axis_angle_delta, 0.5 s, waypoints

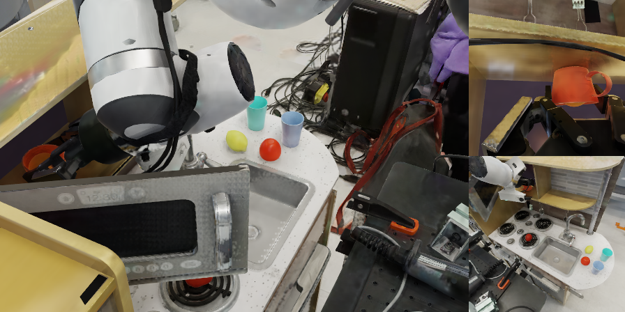R 740 138 273, 78 25 -58, -31 95 0, 57. Camera 212 517 816, 38 -65 -66, -86 -51 0

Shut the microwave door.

position: -1.4 -0.5 0.7; rotation: -0.59 0.81 0.01 0.3; gripper: 7.6
